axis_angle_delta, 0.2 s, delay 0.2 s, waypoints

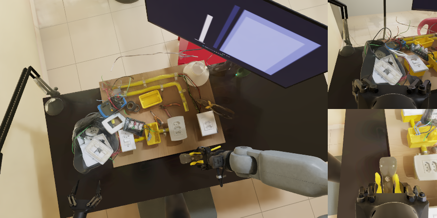R 279 -150 105, 4 42 -91, 99 -10 -1, 58. L 306 329 174, 80 -23 -56, -28 -96 0, 89. Camera 414 -28 1111, 13 -4 -99, -25 -97 0

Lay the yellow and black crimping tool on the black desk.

right position: -8.4 -0.2 -6.3; rotation: 0.12 -0.03 0.99 14.7; gripper: 1.7
